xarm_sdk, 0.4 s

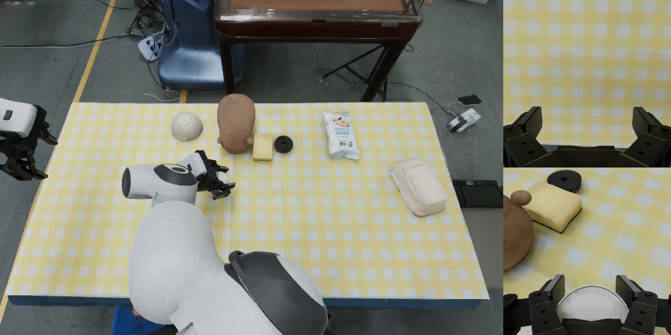R 543 10 62, 29 -65 -70, -91 -41 0, 50. L 526 436 271, 0 0 -100, -100 1 0, 85. Camera 228 -60 867, 40 -1 -92, -3 -100 0
right.set_servo_cartesian([543.1, 9.9, 61.7, 179.7, -45.3, -65.8])
right.set_gripper_position(499)
left.set_servo_cartesian([526.5, 436.4, 271.3, -180.0, 0.0, -90.8])
left.set_gripper_position(848)

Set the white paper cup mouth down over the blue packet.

right.set_servo_cartesian([542.9, 10.2, 61.6, 180.0, -45.1, -66.1])
right.set_gripper_position(758)
left.set_servo_cartesian([526.6, 436.2, 271.4, -180.0, 0.0, -90.7])
left.set_gripper_position(847)
